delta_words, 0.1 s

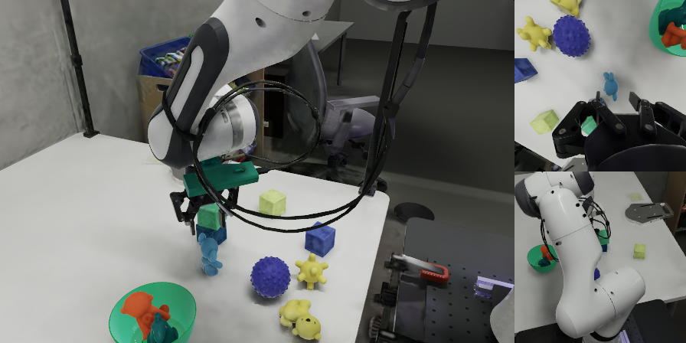R -107 520 685, 0 100 0, -92 0 -40, 62. Camera 644, 0 49 87, 100 0 0

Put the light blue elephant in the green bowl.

R down 8 away 1 tipaway 0 close 1
